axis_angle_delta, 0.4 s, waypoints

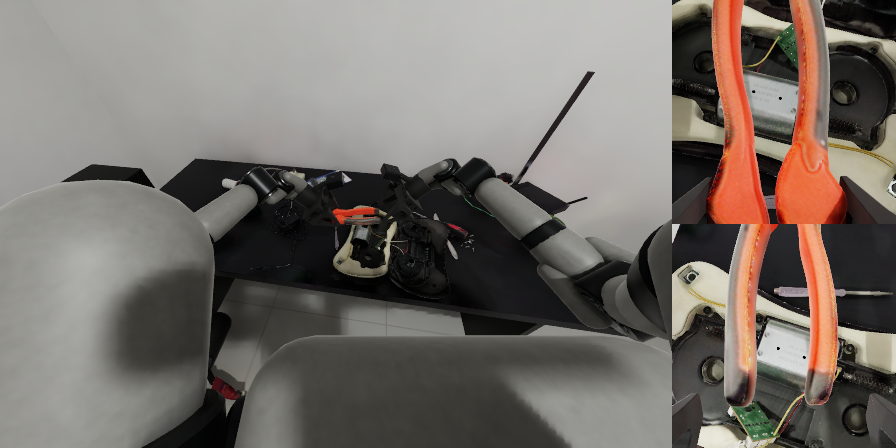R 542 -74 159, -3 69 -72, 100 5 0, 73. L 535 61 142, 0 -71 -70, -100 1 -1, 55. Base. Camera 64 59 591, 70 0 -71, 0 -100 0

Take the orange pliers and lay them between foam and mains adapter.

right position: -0.3 -3.8 0.2; rotation: -0.48 0.25 -0.84 7.1; gripper: 4.0
left position: -0.1 2.2 -0.6; rotation: -0.03 -0.01 1.00 9.4; gripper: 1.4
base: 0.0 0.0 0.0
